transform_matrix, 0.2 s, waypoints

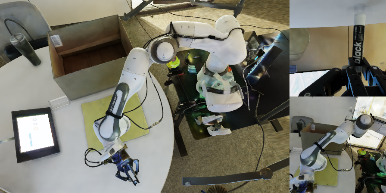R 539 480 92, -38 88 -28, -92 -40 1, 17. Camera 508 537 1062, -9 -45 -89, -98 20 0
matrix: 0.105 -0.919 -0.381 0.539 -0.260 -0.395 0.881 0.480 -0.960 0.007 -0.280 0.092; gripper: 0.017

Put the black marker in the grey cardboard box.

matrix: 0.030 -0.971 -0.237 0.548 -0.418 -0.228 0.880 0.439 -0.908 0.072 -0.412 0.138; gripper: 0.000
